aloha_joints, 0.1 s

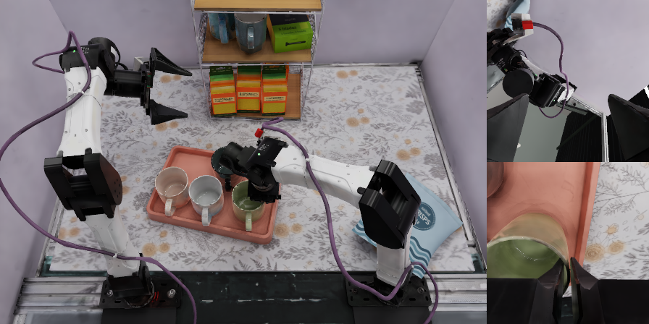R joints 57 109 88 -62 19 63, 220 -8 94, 34 -8 -94, -12 -99 4, 5. L joints 5 111 119 -89 72 -37, 353 170 349, 14 -94 -31, 50 -20 84, 90. Camera -185 26 975, 50 2 -86, 0 -100 -3
[0.095, 1.941, 2.075, -1.551, 1.258, -0.648, 1.00, 1.000, 1.896, 1.530, -1.085, 0.329, 1.099, 0.06]

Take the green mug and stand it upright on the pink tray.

[0.095, 1.941, 2.075, -1.551, 1.258, -0.648, 1.00, 0.999, 1.898, 1.533, -1.096, 0.328, 1.098, 0.50]
